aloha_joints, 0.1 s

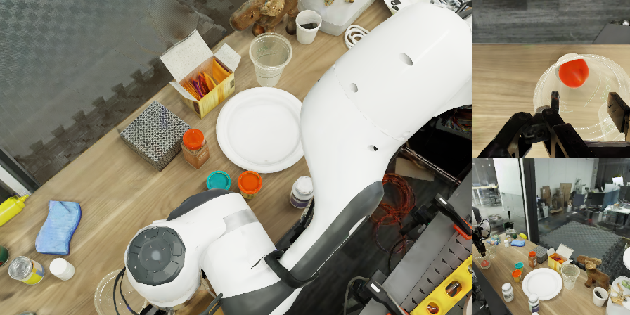R joints -6 48 49 -114 -55 135 75, 445 394 107, 0 0 -100, 0 100 0, 47. Camera 289 415 989, 29 -29 -91, -71 -71 0
[-0.110, 0.841, 0.849, -1.983, -0.955, 2.365, 1.308, 0.59]

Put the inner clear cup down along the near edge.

[-0.271, 0.725, 0.955, -2.053, -0.856, 2.317, 1.192, 0.58]
